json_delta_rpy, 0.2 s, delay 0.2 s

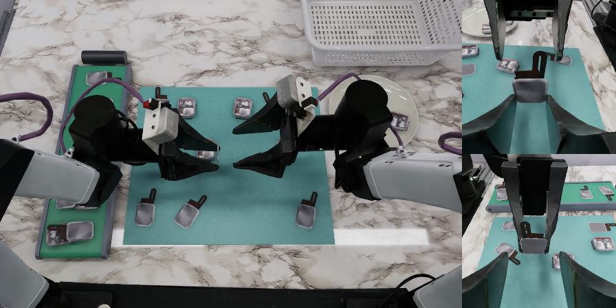R 263 -12 149, -5 100 -1, 100 5 -2, 59. L 258 35 114, 2 -100 -3, -100 -2 6, 34. Camera 7 3 704, 40 0 -92, 2 -100 1

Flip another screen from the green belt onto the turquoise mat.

{"right": {"position": {"x": -0.2, "y": 0.3, "z": 0.3}, "grip": 0.68}, "left": {"position": {"x": -0.4, "y": 0.1, "z": 0.0}, "rotation": {"roll": 0.1, "pitch": -0.1, "yaw": -0.1}, "grip": 0.26}}
